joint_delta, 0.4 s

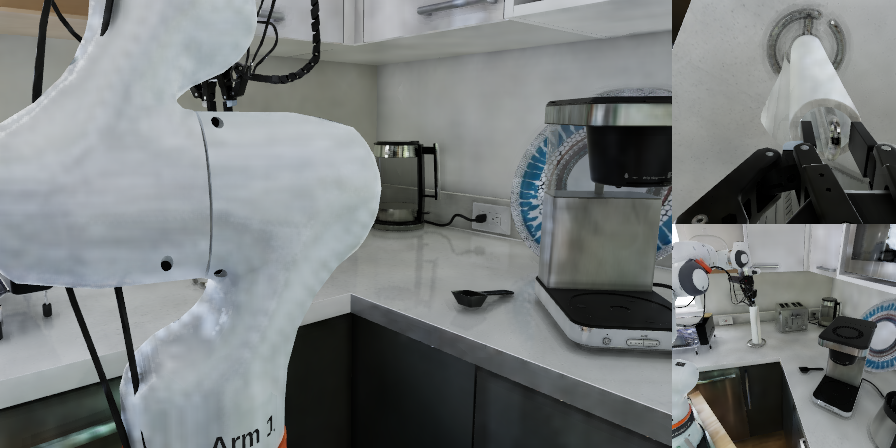R joints 43 22 -14 -72 1 99 29, 598 358 324, 12 -1 -99, 0 100 -1, 30. Camera -304 -214 312, 92 35 -18, 35 -94 0

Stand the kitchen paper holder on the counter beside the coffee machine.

R498511499496502526504501
